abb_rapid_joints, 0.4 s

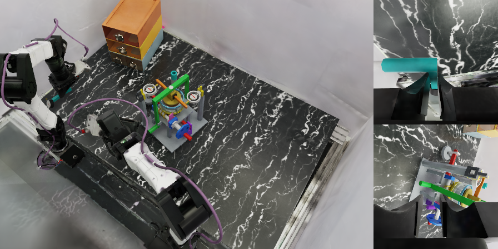R joints 77 83 62 -21 18 -49, 170 57 187, 47 60 -65, 69 21 70, 30. L joints 37 84 53 -58 2 49, 160 451 69, 3 -2 -100, -22 -97 1, 12. Camera -167 -423 1105, 42 31 -85, 60 -80 1
T_ROB_R: MoveAbsJ [76.8,83.1,62.0,-21.4,18.1,-49.3], vmax, fine, tool0;
T_ROB_R: g_MoveTo 29.9;
T_ROB_L: MoveAbsJ [36.9,84.2,52.6,-58.1,1.8,49.1], vmax, fine, tool0;
T_ROB_L: g_MoveTo 12.0;

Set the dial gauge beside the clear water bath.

T_ROB_R: g_MoveTo 30.3;
T_ROB_L: MoveAbsJ [24.8,74.0,51.7,-48.6,22.5,16.8], vmax, fine, tool0;
T_ROB_L: g_MoveTo 0.0;
